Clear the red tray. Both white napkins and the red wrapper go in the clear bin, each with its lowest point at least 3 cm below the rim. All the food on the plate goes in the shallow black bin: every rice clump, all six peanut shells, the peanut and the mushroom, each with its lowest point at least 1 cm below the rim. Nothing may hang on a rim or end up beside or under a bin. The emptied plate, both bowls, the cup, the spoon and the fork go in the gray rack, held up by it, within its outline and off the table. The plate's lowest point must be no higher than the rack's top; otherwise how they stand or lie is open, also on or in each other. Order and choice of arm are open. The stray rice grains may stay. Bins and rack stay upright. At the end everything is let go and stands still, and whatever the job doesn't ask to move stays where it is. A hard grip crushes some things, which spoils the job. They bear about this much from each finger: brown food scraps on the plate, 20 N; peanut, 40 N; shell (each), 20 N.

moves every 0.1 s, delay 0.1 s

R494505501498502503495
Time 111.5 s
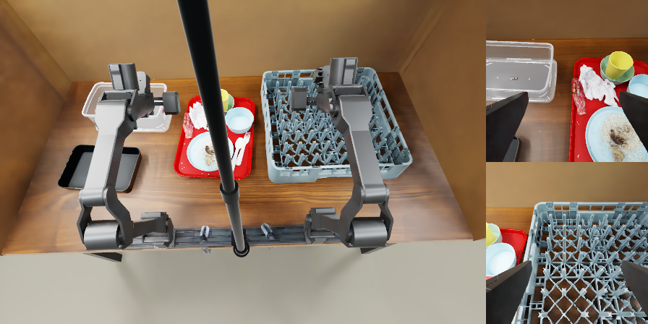C561 R556641389497564577600501503086 L428646387500564577600497502086

R488509503496504507495
R475520506490509514487
R464529508486513520489
R455537510483518522479
R452539511482522522490
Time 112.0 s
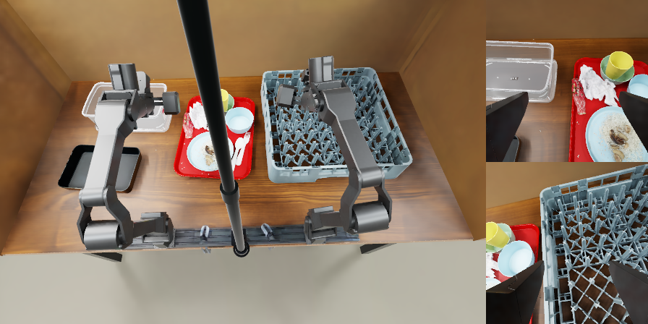C561 R545651391493574566597522487062 L428646387500564577600497502086

R450540511481525519476
R451540511481526516493
R452540511483528512482
R452540512484529510500
R455542512487528507494
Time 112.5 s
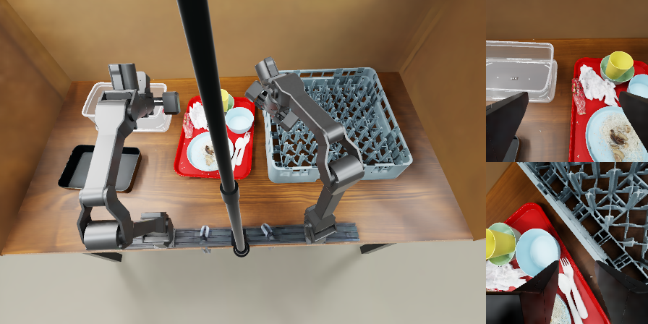C561 R521673394496590543571533438028 L428646387500564577600497502086

R459543512489526504506
R470539511493519502500
R479534510495513501500
R490525508498506500500
R495516505
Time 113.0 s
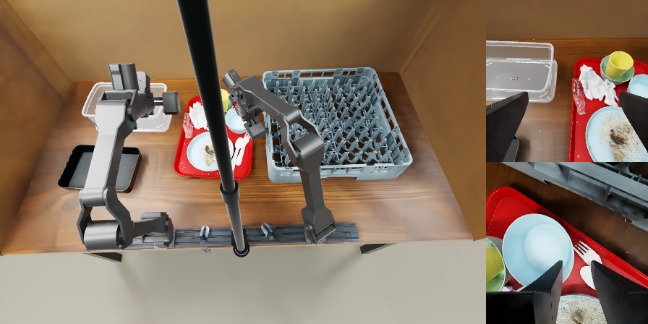C561 R505693398504596529543524413026 L428646387500564577600497502086

R499507502
R500502501
hold
hold
R499507502
R498515504
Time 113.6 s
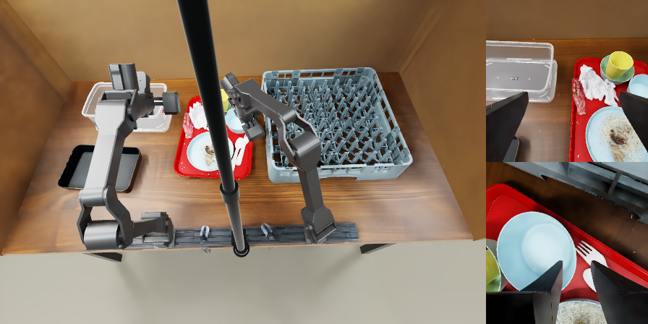C561 R504696399505596529542524413026 L428646387500564577600497502086

R498525505
R498528506500499500500
R498523505
R498517504
R499508502500500500473
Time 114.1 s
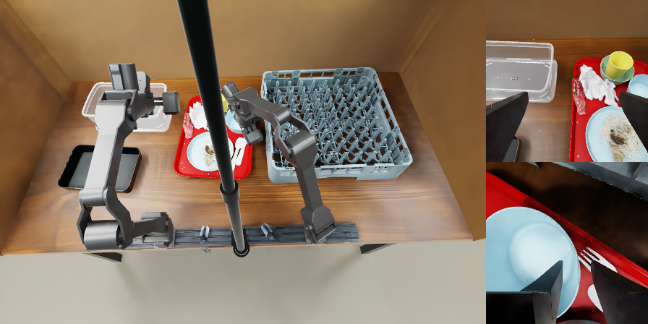C561 R503707401504596529543525413026 L428646387500564577600497502086

R500503500500500500473
R500500500500500500487
hold
hold
hold
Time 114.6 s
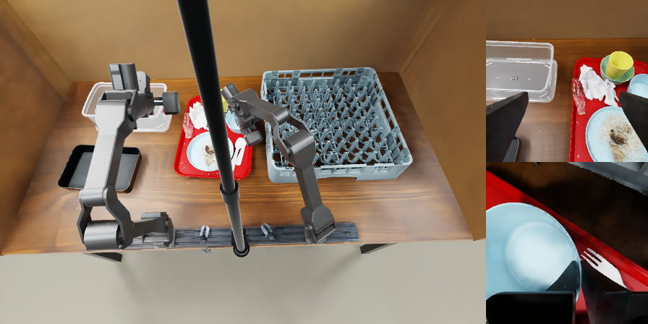C561 R503708401504596529543524413001 L428646387500564577600497502086

R501494499
R502488499
R505480497
R506474496
R504478497
R502486498
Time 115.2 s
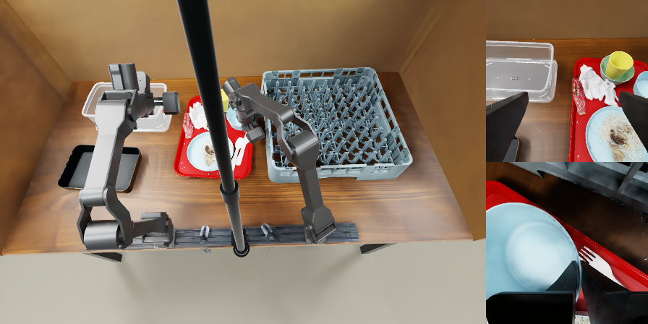C561 R505700400505596529543524413001 L428646387500564577600497502086

R502494499
R500498500
R500500500
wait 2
R500491500
R501483500
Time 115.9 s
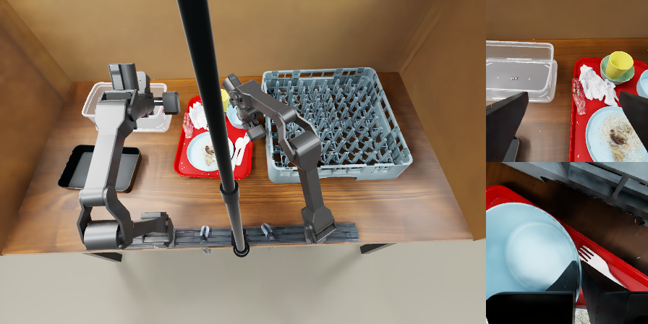C561 R505698400504596529543524413001 L428646387500564577600497502086

R511465501499502500499
R520451501499504500499
R542459503500508500499
R559475504500511499499
R569491507499514499499
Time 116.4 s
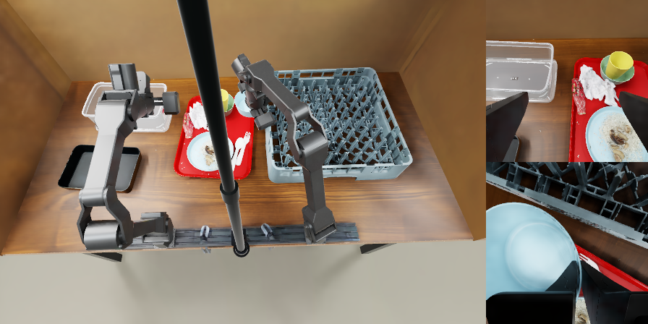C561 R517680401507596528536524410001 L428646387500564577600497502086

R569497506499514500499
R570500506500515500499
R571500507500515500499
R570500507500515500499
R570499507500515500499
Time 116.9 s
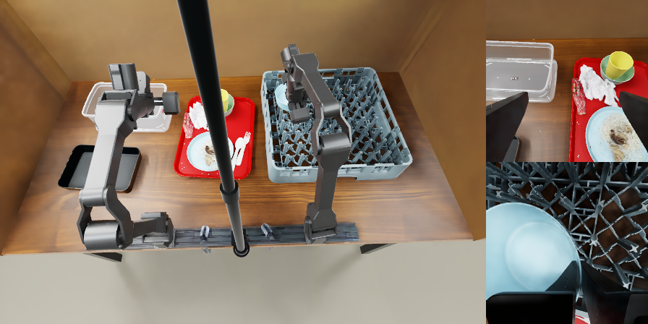C561 R551679404514596525512523403001 L428646387500564577600497502086

R569500507500514499499
R569500507500514500499
R564500506500513500499
R558500505500511500499
R542507504500507500499
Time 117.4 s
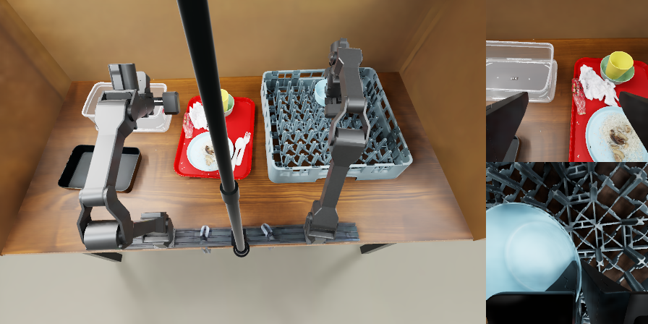C561 R585679407519596521488523403001 L428646387500564577600497502086

R529514503500505500499
R513517502
R505516501
R501508500500500500519
R500502500500500500519
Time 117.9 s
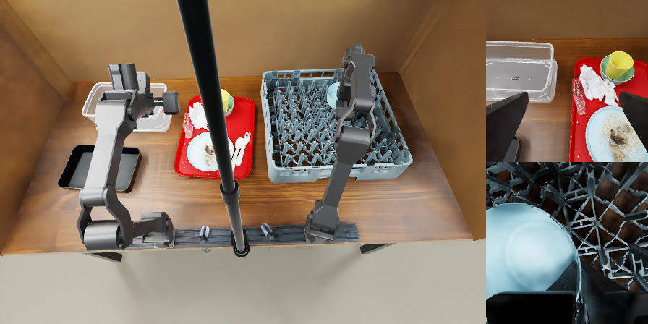C561 R595685408520596519482523404002 L428646387500564577600497502086

R500500499500500500515
hold
hold
hold
hold
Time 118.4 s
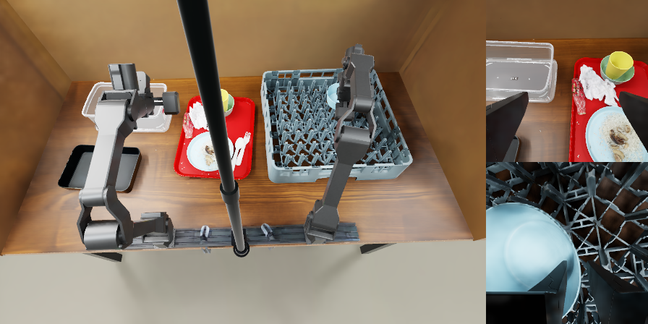C561 R595686408520596520482523404019 L428646387500564577600497502086

R499492498
R499485496
R488473496500495498500
R479465496501491497500
R457480506502480496500
R442498515503472496500
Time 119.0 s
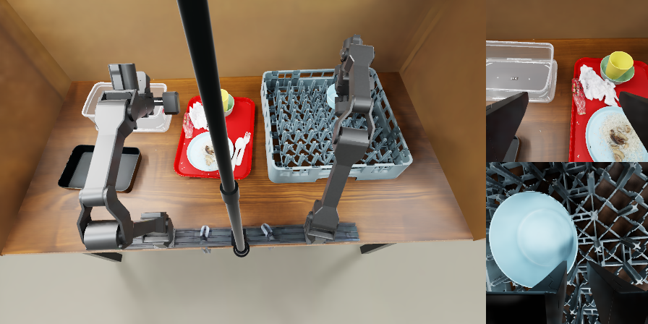C561 R589675407521595523492525403019 L428646387500564577600497502086

R434510520503468495500
R434507520505469495500
R436506519505470494500
R435508519505470494500
R435507519506470494500
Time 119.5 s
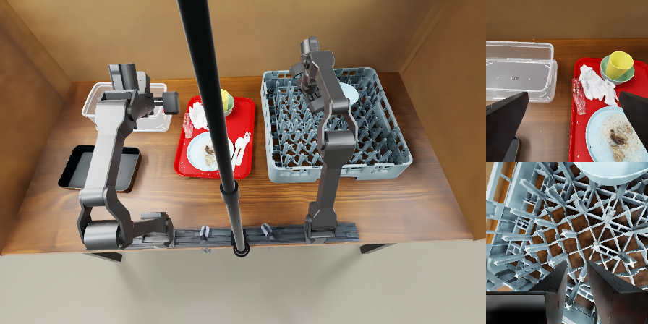C561 R557677417512592539545530416019 L428646387500564577600497502086

R435509519506471494500
R435508519506472494500
R435507519506473494500
R434507519507474494500
R435508519508475494500
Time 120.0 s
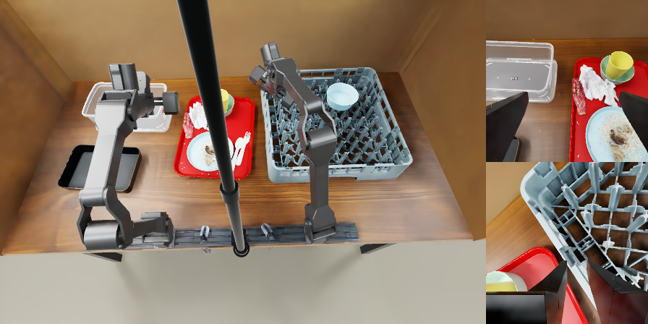C561 R525681429498586550582531451019 L428646387500564577600497502086

R437513518507477494500
R439515518507478495500
R451521514505484496500
R463525510504489497500
R481521505502495499500
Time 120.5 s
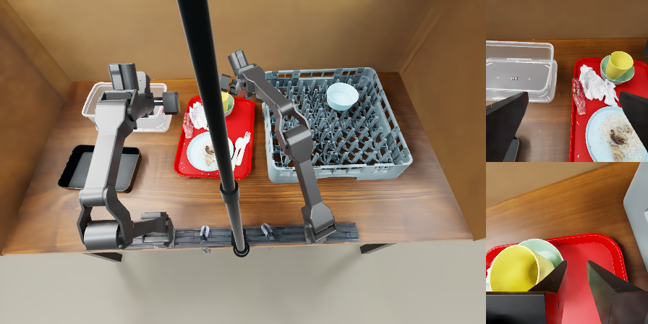C561 R495689438485581557595527487019 L428646387500564577600497502086

R492516502
R498507501
R499503501
hold
hold
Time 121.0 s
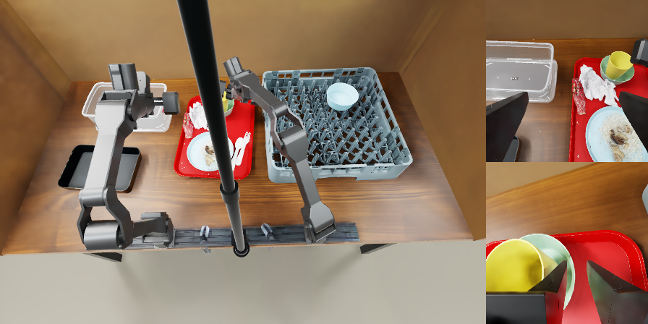C561 R492695439484580557596526490019 L428646387500564577600497502086

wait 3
R497508500
R495514501499500500500
R493524502
R492527502
R493523501
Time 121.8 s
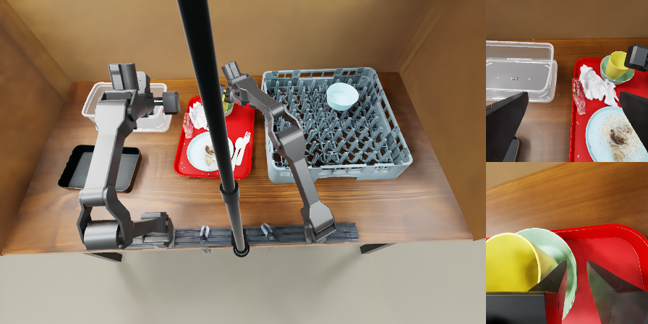C561 R490701439484581556596526490019 L428646387500564577600497502086

R496518500
R498508500500501500481
R501503500500501500481
R500500500500500500494
hold
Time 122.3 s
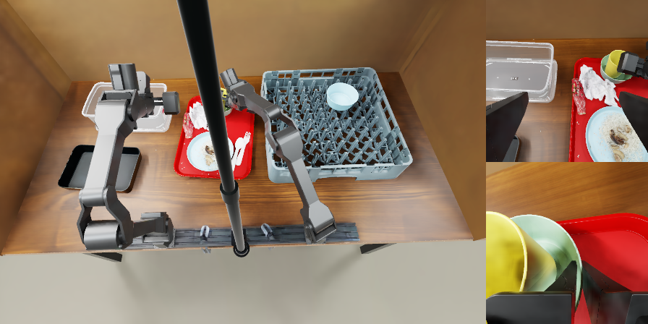C561 R488707439484581556596526489002 L428646387500564577600497502086

hold
hold
R501495499
R501488499
R502479497
R502473496
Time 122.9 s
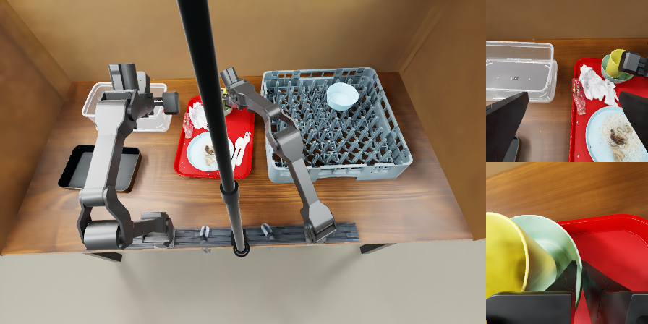C561 R489704439484581556596526489002 L428646387500564577600497502086

R502478497
R501485499
R500494500
R500498500
hold
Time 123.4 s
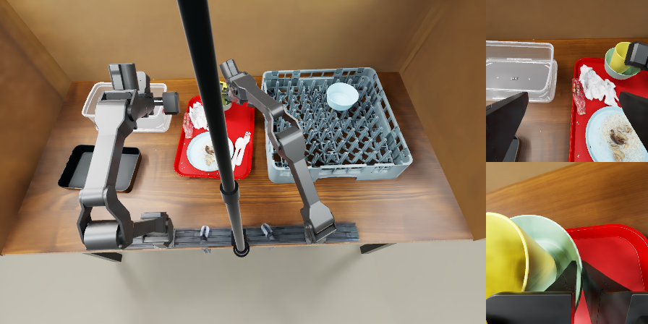C561 R489697438484581556596526489002 L428646387500564577600497502086

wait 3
R506493500500501500498
R510486499500502500498
R525471497500505499498
R537461496501507499498
R552462495501510499498
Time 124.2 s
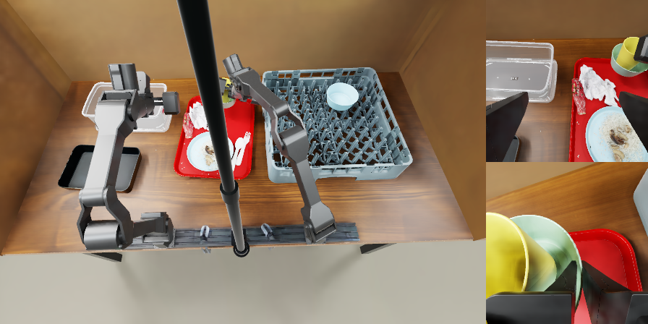C561 R495689437487581557596525486002 L428646387500564577600497502086

R560470495501511499498
R567484494500512499498
R569493493500513500498
R570499493500514500498
R569500493500514500498
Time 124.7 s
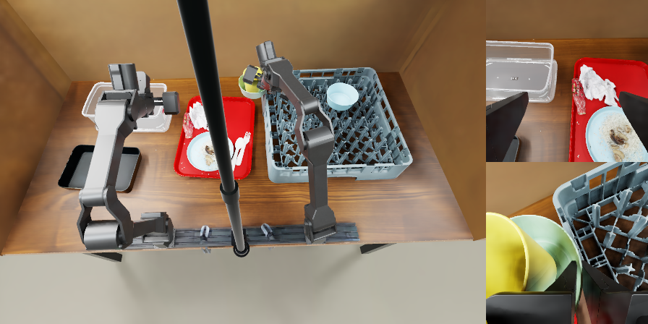C561 R527678434500581559591525466002 L428646387500564577600497502086

R563501494500513500498
R558501494500511500498
R541508496500508500498
R527514497500506500498
R512516499
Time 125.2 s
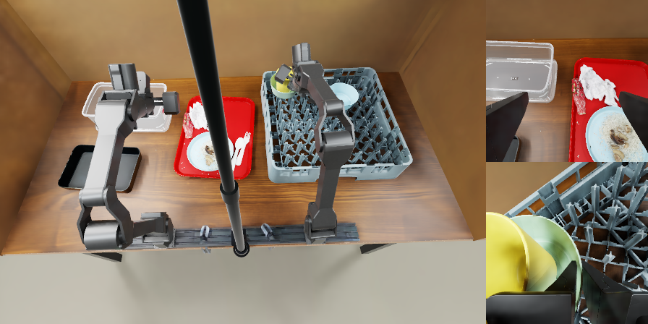C561 R555680431511581558583525449002 L428646387500564577600497502086

R505515500
R501508501500500500518
R500504500500500500518
R500500500500500500516
hold
